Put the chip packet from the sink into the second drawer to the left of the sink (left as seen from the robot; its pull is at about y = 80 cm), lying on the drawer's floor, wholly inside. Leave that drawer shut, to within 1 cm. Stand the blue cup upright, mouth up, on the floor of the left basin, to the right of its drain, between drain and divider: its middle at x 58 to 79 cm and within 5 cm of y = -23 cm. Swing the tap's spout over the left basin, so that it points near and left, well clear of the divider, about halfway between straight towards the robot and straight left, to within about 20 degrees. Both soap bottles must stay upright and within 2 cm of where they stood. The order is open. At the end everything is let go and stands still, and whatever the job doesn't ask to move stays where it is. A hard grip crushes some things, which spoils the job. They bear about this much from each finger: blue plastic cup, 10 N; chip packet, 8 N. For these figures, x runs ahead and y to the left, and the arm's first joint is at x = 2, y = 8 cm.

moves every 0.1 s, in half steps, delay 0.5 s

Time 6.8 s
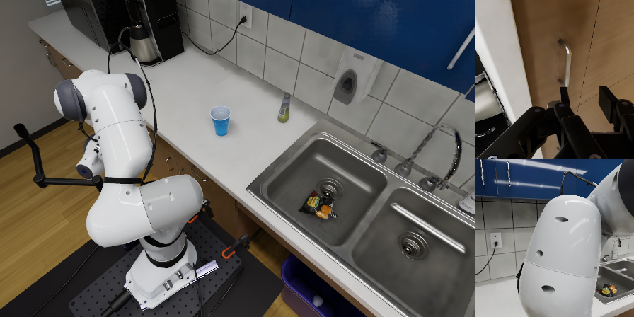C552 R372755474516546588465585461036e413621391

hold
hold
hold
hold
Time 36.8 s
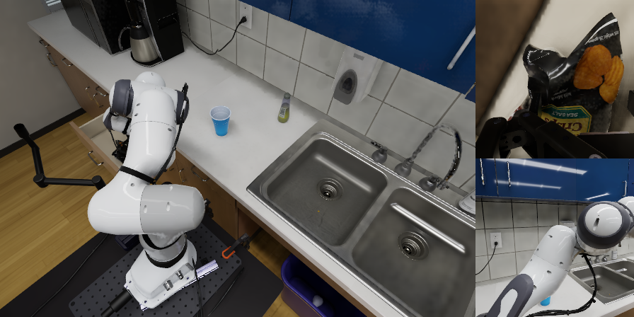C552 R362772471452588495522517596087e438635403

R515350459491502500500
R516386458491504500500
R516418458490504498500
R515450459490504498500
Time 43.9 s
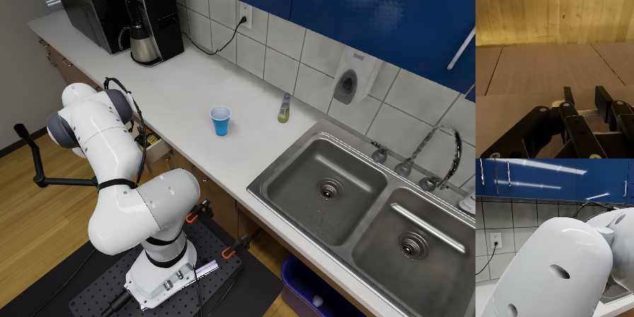C552 R349773474508596526425489566029e401637387

R556500565507496496500
R550500557505496497500
R545500551
R541500549
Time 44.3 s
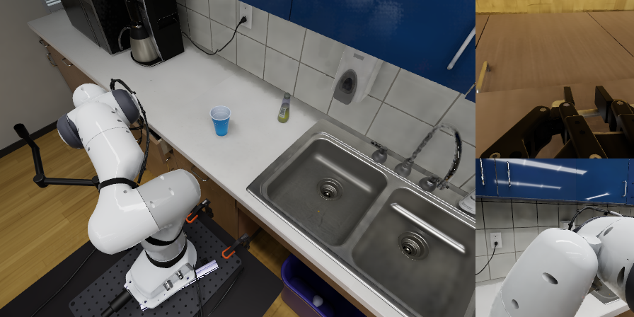C552 R364773489511593536424485564029e404640390

R532500540
R525500530
R515500521
R513500516
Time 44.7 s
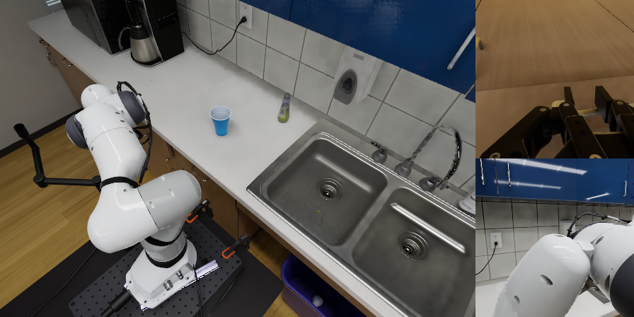C552 R371773497513591539424484563029e407643392

R511500512
R511500512
R513500511
R512500510
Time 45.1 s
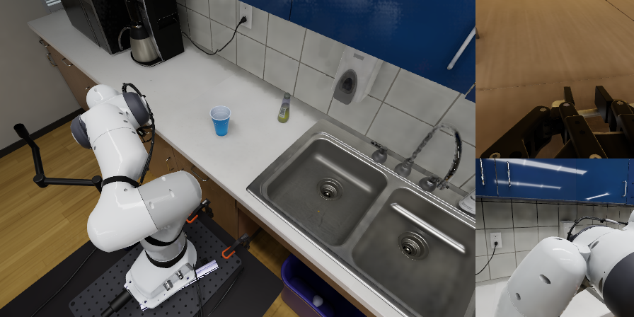C552 R374773500513591540424483563029e409645393

R512498510
R511498508
R513496507
R513496507
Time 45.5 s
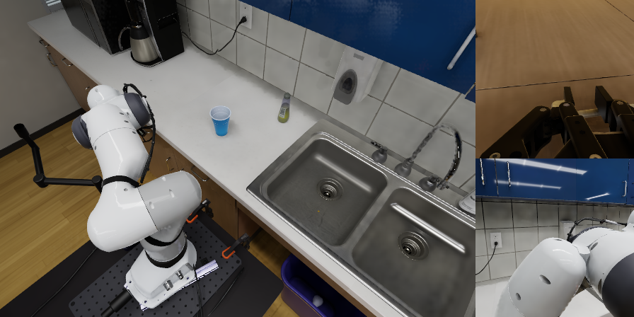C552 R374773501513591540423483562029e410645394

R513496507
R508488498
R503482489
R492462463
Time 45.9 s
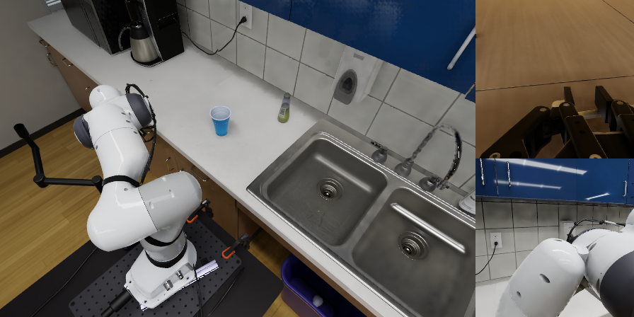C552 R374774501512591540423483562029e410645394

R480440440
R483408419497500499540
R488384403494498497540
R512356397488494495540
R537336398483492493540
R559322395480488492539
R568318388475484490530
R574330385473484491521
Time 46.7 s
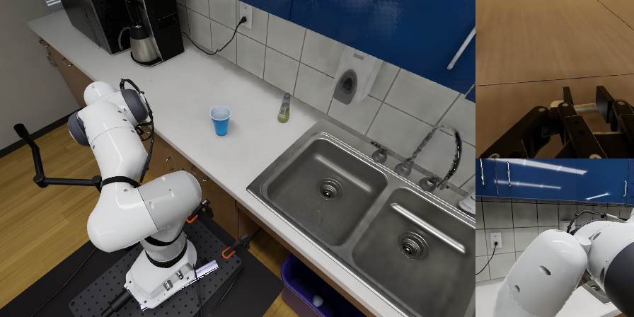C552 R371768499512590541421483559035e409639393

R576344386473484491512
R567380394470480491500
R555414402468474490500
R545438409457464486500
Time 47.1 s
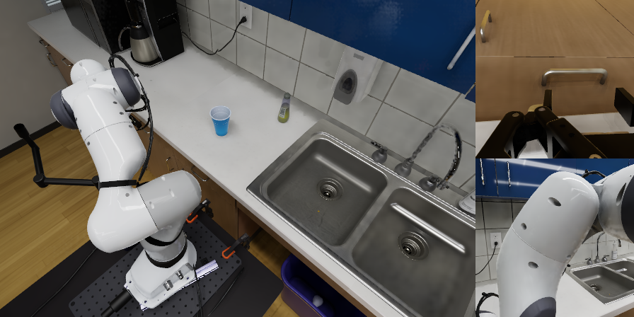C552 R374746494512591539418487556071e411618389

R540452416448456482500
R540454425440446479500
R538450438437442478500
R538450447437438478500
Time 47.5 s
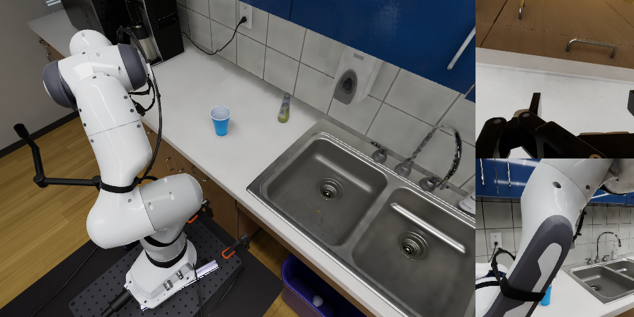C552 R384724488514594531413497549088e421598383

R536452452435438479500
R534460458434438478500
R534468462433438479500
R535478468434438478500
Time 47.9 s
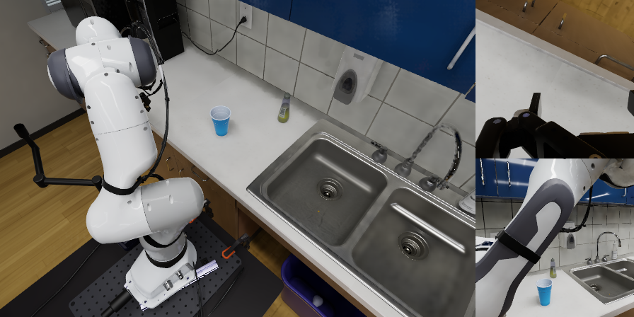C552 R394715481521597513405517526088e428593381

R539482475436438477500
R544486482438436476500
R545488483437436474500
R545492486440436475500
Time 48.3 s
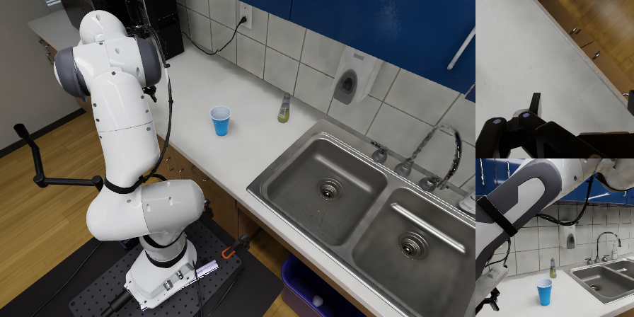C552 R404705477534594492406533488088e430594383

R541494488442438474500
R537498490448446477500
R536500491456452480500
R559506492462460484500
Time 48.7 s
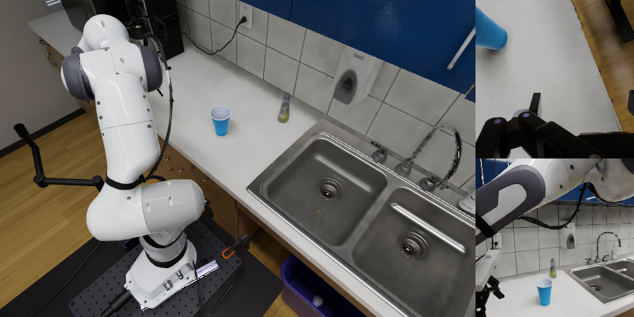C552 R414700474550583477420533449088e428602388

R587510493467462483500
R619524495467464483500
R640540493465462484500
R634554494469466489500
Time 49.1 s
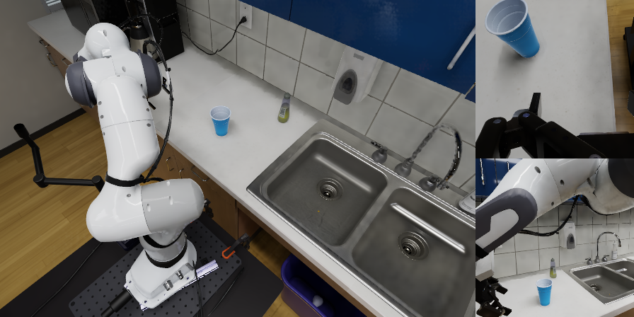C552 R424698473567569472443523421088e426609391

R620558492473468491500
R580546490481474494500
R546534490487478496500
R511520487492484497500
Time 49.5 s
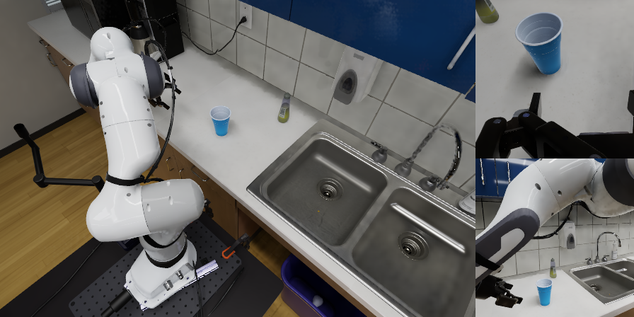C552 R439699475577558474460513409088e427610393

R491512487496488500500
R482510487498490501500
R480508488498492501500
R482506487498492501500
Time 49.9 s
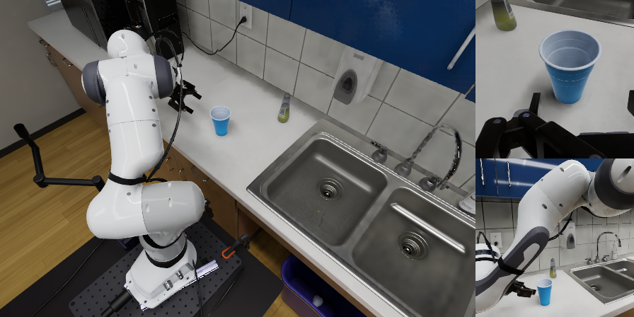C552 R460706477583551477471502404088e433610394

R482506487498492501500
R484504486500494500500
R491500487
R499496489
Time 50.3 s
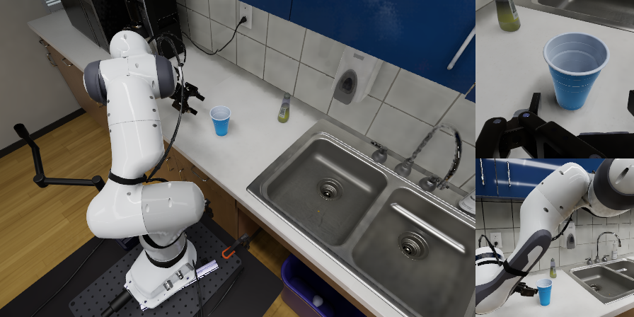C552 R462707477584550478474500403088e434610395

R503496494
R504498495
hold
R499504498
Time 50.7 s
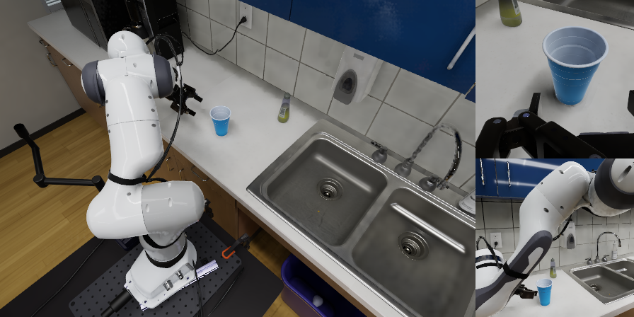C552 R460709476584550480477499403088e433610394

R497506499
R497506499
R497504499
R498504501
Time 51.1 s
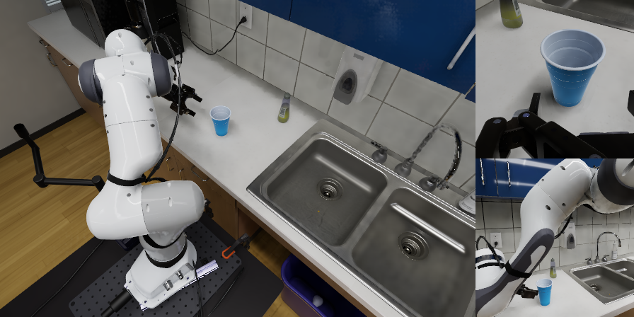C552 R460707475585549481478499402088e432608393

R498504501
R498504501
R498504501
R498504501
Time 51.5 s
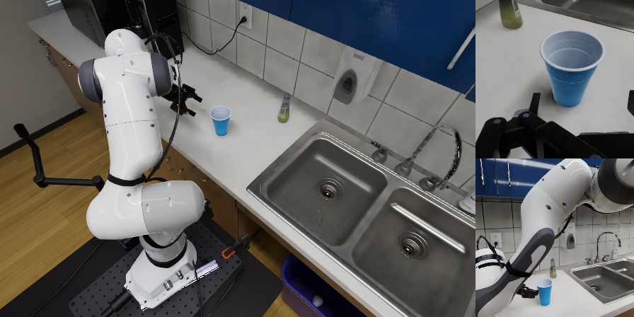C552 R460707475585549481478500402088e432608393

R498504501
R496504502
R496504502
R496504502
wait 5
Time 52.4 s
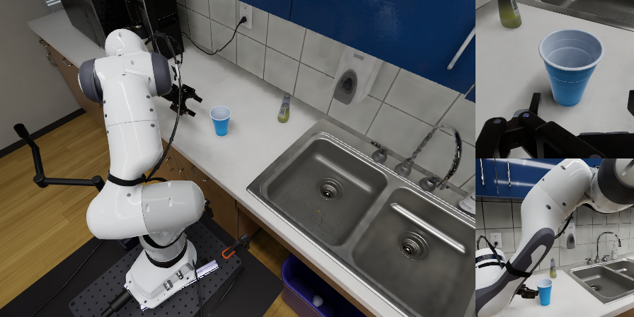C552 R460708475585550481478500403088e432608393

hold
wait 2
R501496497
R501496497
R510502497
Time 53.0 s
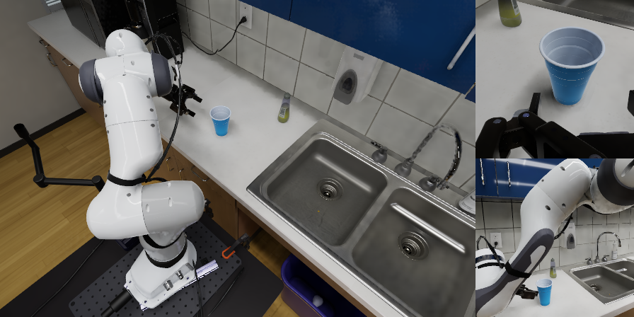C552 R460708475584550481477500403088e432608393

R520506494
R545520490
R566534488
R577544487
R581544487
R577540487501494497500
R571534488501492497500
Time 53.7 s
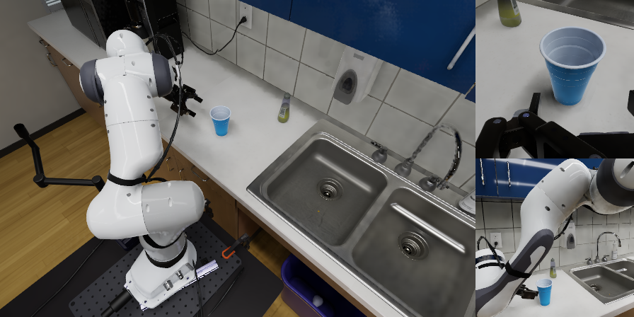C552 R461709475584550480477500403088e433609394

R566532488503492496500
R566530488503492496500
R557526489503492496500
R549520490503492496500
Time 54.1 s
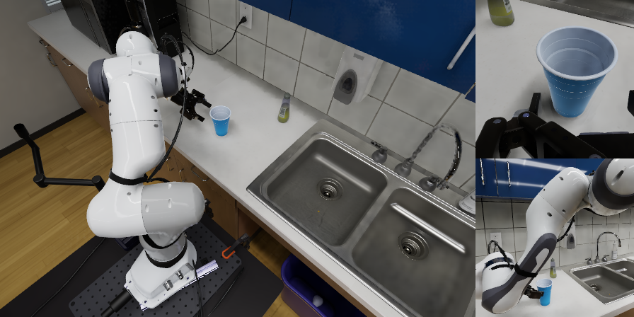C552 R471715473583551477474499403088e437610395

R531510495503492496500
R520502499503492496500
R510498502502492495494
R508496503502492495494
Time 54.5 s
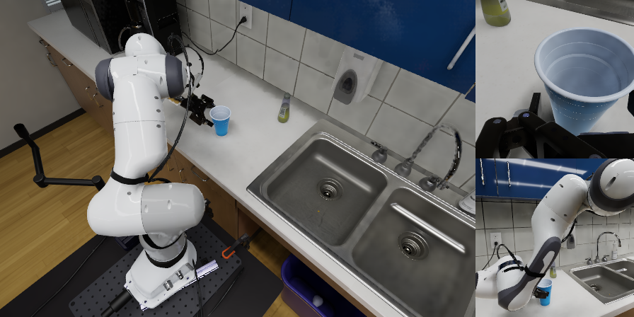C552 R480720471583551477474499403088e441610396

R508496503502492495495
R507496501501492497500
R504484500
R502470499
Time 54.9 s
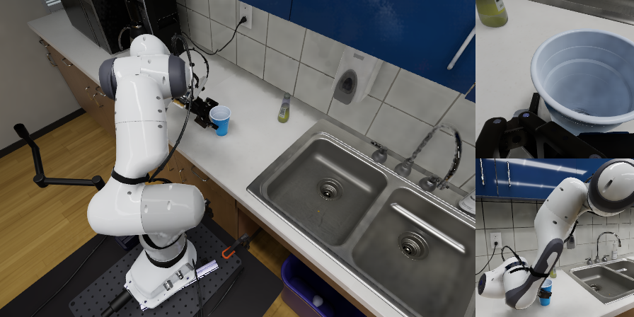C552 R484723470583551477474499404087e442610396

R501450497
R498436496
R500416496
R501402493
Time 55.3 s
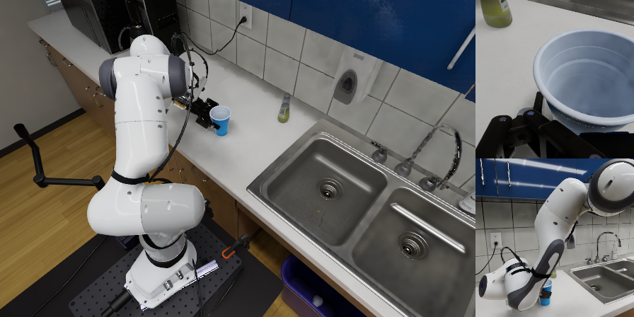C552 R485723471584550479476499403082e442610396

R501408488
R499418485493500499500
R500444482493500499500
R497466481491502500500
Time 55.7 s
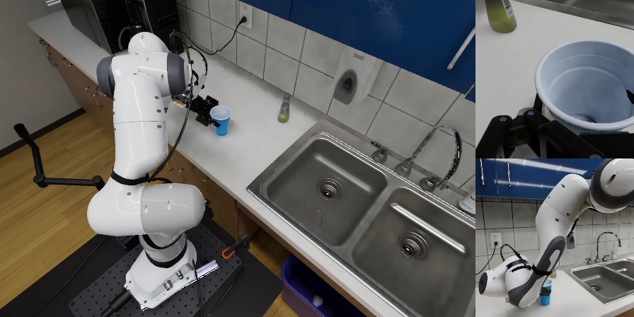C552 R485719472584550481477501403082e442607394

R497480481491502500500
R498486483491502500500
R497486486491502500500
R498484488491502500500
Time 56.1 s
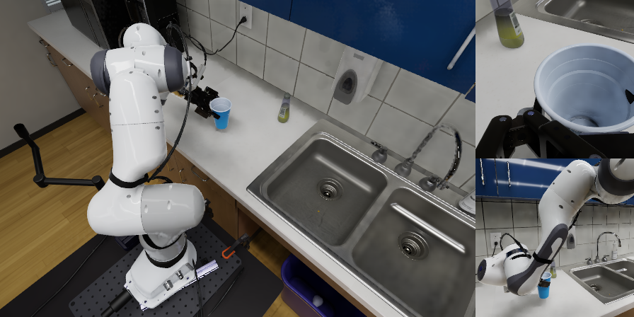C552 R485708473585550483478503403082e442601391

R497486490494502501500
R495490494
R495494494
R495498496
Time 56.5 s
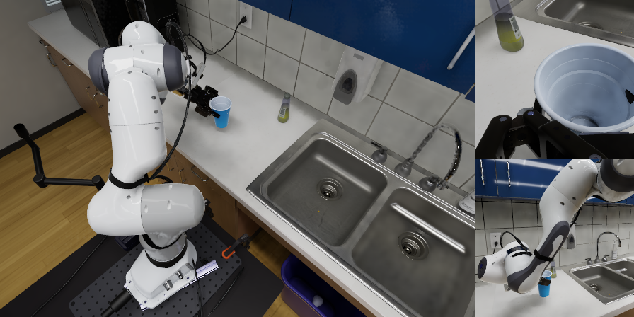C552 R485707472585550482478503403082e442600390

R496502497
R499504498
R500504500
hold
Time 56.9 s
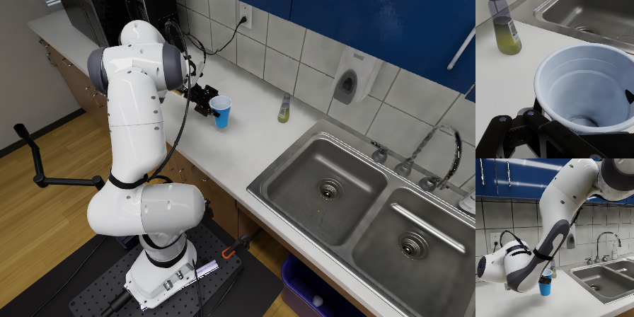C552 R485705471585549481478501402082e442599389

hold
hold
hold
hold
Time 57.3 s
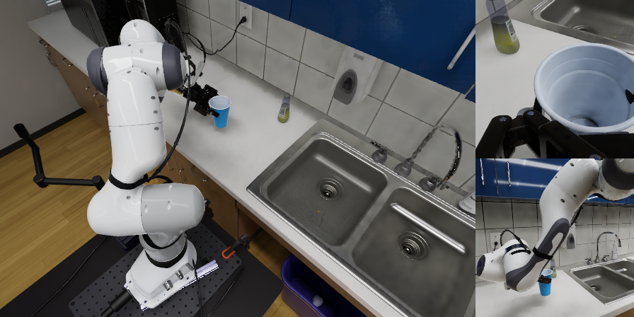C552 R485705470584550480477500403082e443599389

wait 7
R511502494
R523502488
R556502469
R584498454
R617494439503500501500
R639486428
R647484419
R647482415506496499500
R642484413506496499500
R638484413506496499500
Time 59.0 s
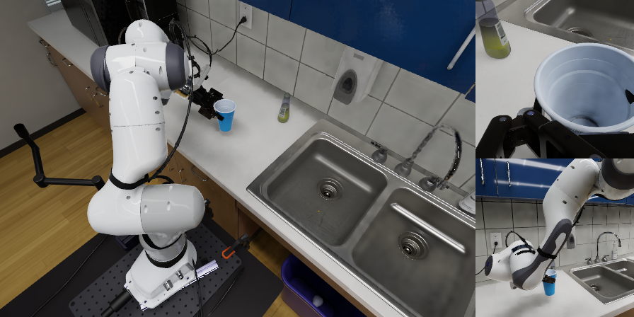C552 R492706466584549477475498403082e446597388

R634486415507496501500
R635486417507496501500
R635486417507496501500
R636486419506496499500
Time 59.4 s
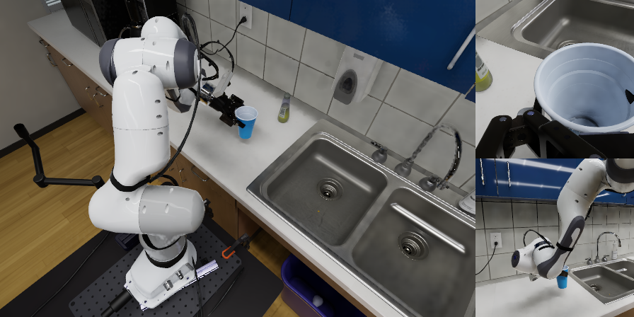C552 R515706455583549475473497404082e454591384

R636486419506496499500
R635488421504496500500
R634488424505498502500
R634488424505498502500
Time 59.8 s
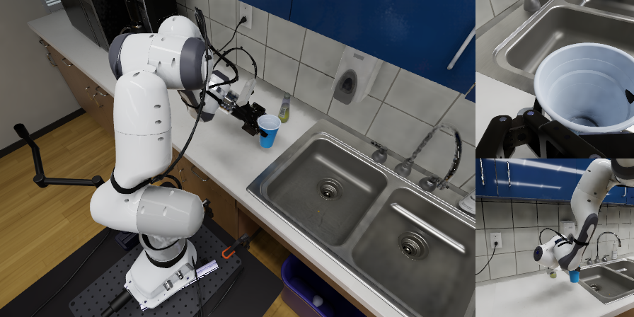C552 R536706441583549474471497404082e461587378

R635488426504496500500
R638488427504496500500
R639490428
R643492433
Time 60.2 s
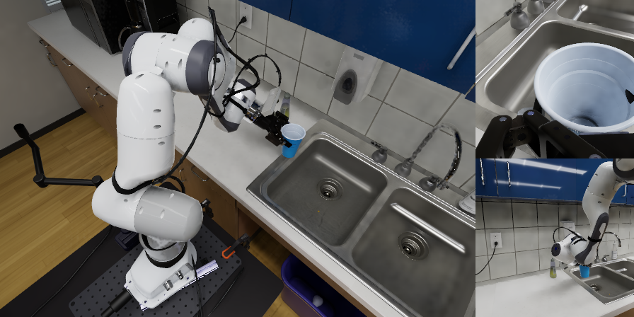C552 R558705428583549473470498405082e468585374

R646502438502494499500
R649516441500496500500
R640544448
R630568455497494499500
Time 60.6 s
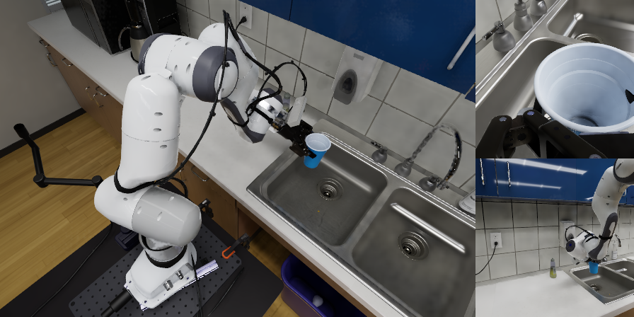C552 R579704415582550472468499405082e476585370

R610594468497492499500
R593612479499492498500
R573626494501492497500
R559632501500492496500
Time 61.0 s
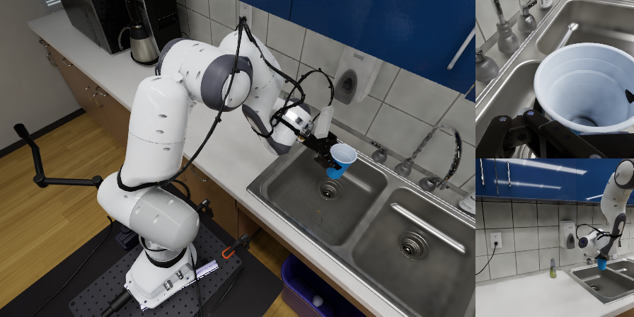C552 R599704401581551471466501406082e484587367

R548632507500492496500
R543630509503492496500
R537610515503492496500
R533588517504492498500
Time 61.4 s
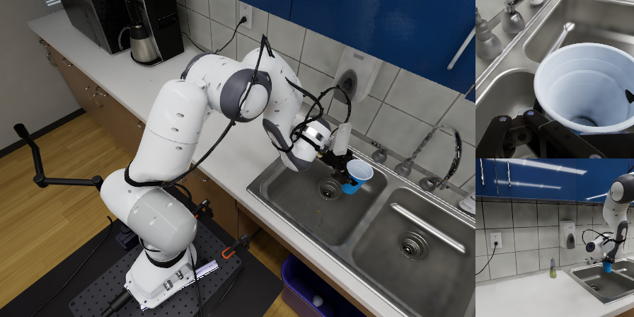C552 R612716392580551470465499406082e494597370

R526568520504492498500
R523556522504492498500
R520550521504492498500
R517550520504492498500
